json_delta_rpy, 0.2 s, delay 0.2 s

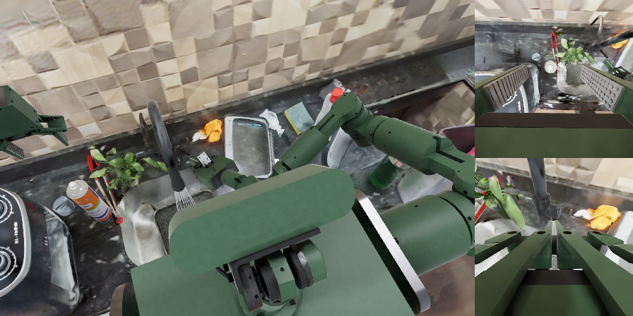R 553 2 104, 71 27 -65, 36 -93 0, 0. L 527 320 415, 21 0 -98, 0 -100 0, 85. Base. Camera 17 52 1031, 46 -18 -87, -36 -93 0

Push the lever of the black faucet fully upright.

{"right": {"position": {"x": 9.9, "y": 2.5, "z": 0.9}, "rotation": {"roll": -0.1, "pitch": -0.2, "yaw": 0.1}}}
